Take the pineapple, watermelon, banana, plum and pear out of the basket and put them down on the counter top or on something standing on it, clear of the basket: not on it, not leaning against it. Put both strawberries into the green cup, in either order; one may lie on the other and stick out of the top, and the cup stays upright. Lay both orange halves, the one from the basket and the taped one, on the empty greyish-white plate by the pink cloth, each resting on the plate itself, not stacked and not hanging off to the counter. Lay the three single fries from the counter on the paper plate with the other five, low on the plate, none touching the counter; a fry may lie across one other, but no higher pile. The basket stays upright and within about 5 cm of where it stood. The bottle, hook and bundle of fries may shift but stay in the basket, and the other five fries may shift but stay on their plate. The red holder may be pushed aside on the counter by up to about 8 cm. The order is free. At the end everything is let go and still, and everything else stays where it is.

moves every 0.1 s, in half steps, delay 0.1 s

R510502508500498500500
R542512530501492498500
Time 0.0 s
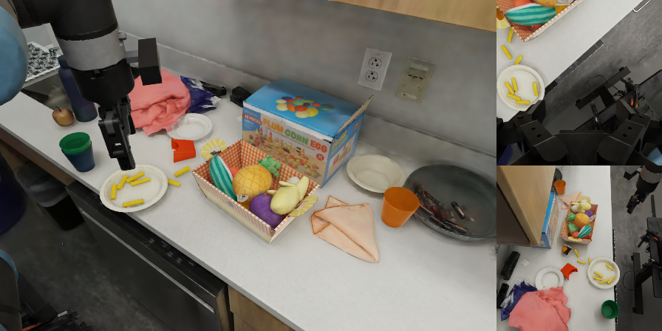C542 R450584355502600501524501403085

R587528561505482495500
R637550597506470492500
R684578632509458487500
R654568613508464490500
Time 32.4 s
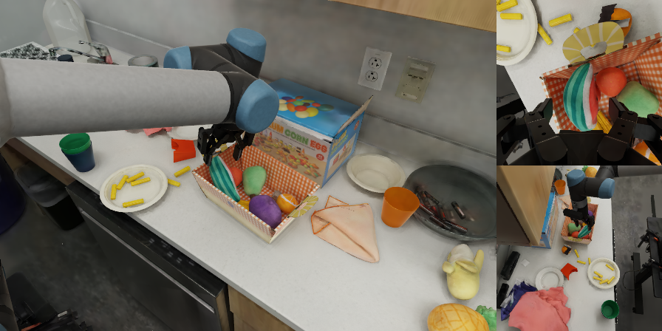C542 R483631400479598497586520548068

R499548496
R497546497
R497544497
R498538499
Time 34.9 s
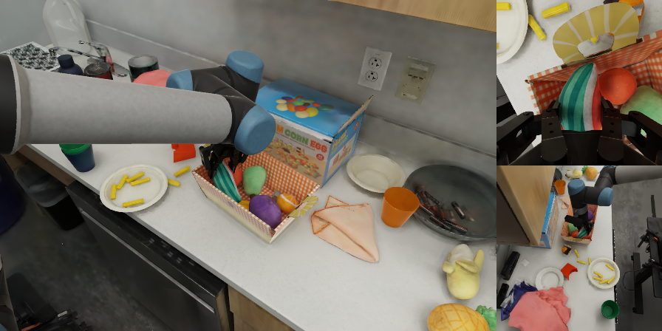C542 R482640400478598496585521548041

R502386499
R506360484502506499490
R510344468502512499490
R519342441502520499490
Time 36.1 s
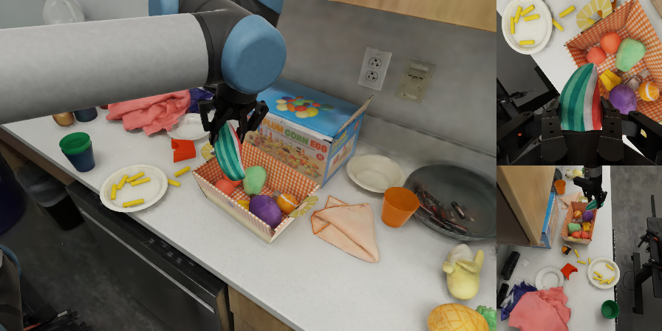C542 R488597379478598501594521525041

R515438450502518499490
R508460469502512499490
R503476482501506498490
R502486491
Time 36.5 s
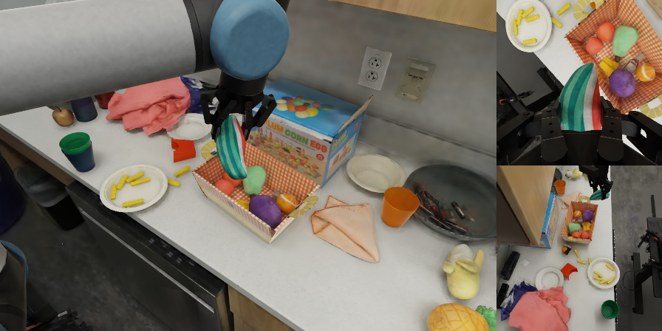C542 R490590374478597503596521519041

R501490496
R501494498
R499496498
hold
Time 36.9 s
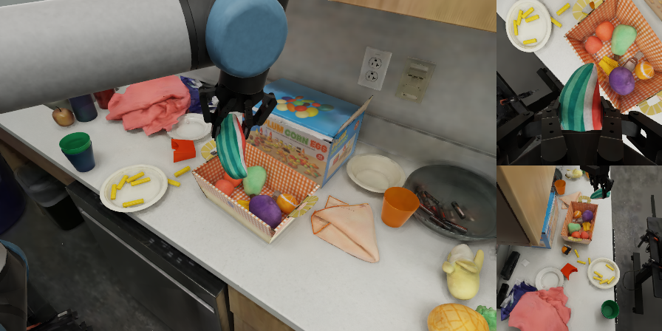C542 R490589373479598504596520518041

hold
hold
hold
hold
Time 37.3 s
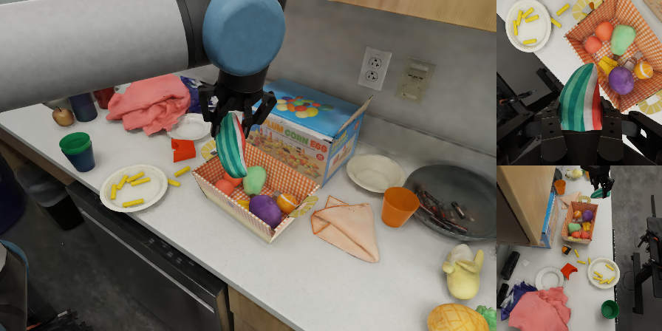C542 R490589373479598504596520518041

hold
R526514495
R591544477
R682594444
R776652395
R743636404
R683606420
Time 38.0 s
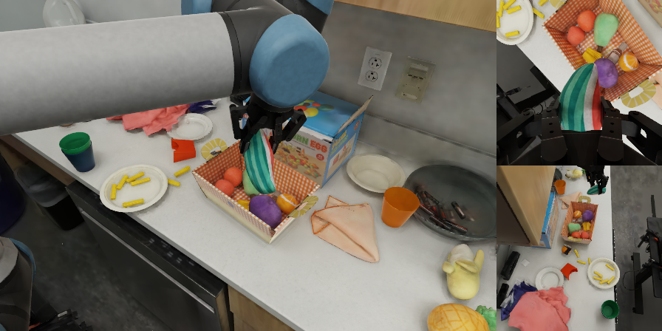C542 R512601366479598504596520518041

R710638382
R656608405
R703658350
R650622382
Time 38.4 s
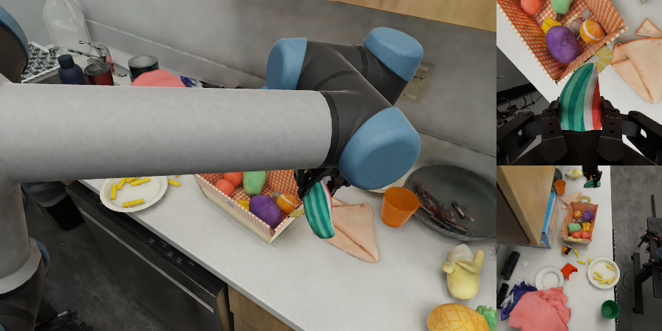C542 R536616352479598504596520518041

R670656343
R621616381
R620630365
R594610383
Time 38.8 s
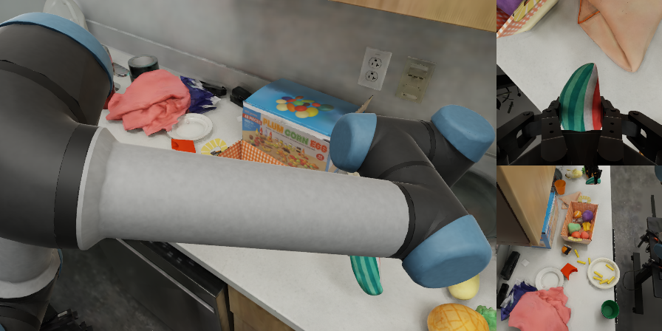C542 R556634334479598504596520518041

R564578416
R538546450
R516520481
hold
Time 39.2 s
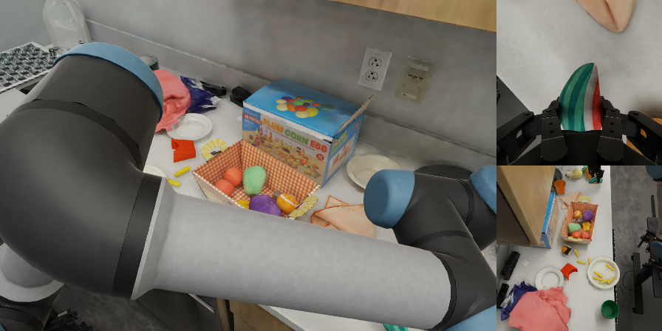C542 R565645322479598504596520518041

R495494512
R492488517
R490488517
R492488515
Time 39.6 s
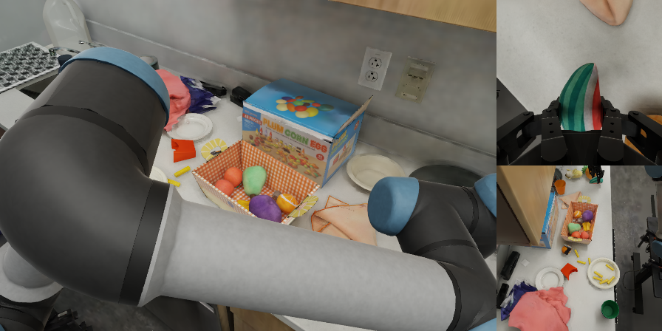C542 R565646322479598504596520518041

R493488512
R494490508
R497494503
hold
